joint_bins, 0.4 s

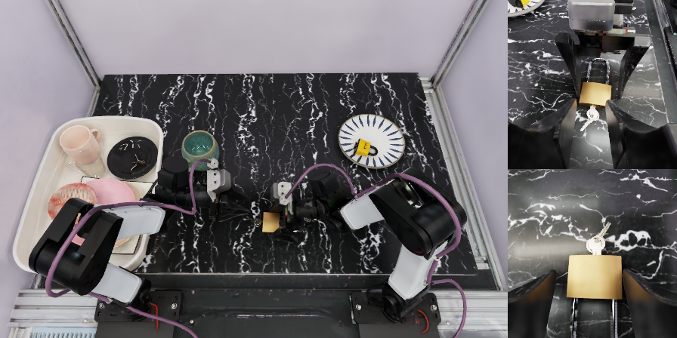R joints 34 103 30 33 -48 -30, 218 -18 22, 1 90 -43, 100 -2 -3, 73. L joints -24 84 24 38 60 18, 228 51 119, 7 -98 -19, -100 -7 2, 35. Camera -176 11 962, 51 2 -86, 1 -100 -2

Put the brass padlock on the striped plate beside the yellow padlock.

128 129 128 128 127 128 216 128 128 128 128 128 128 99
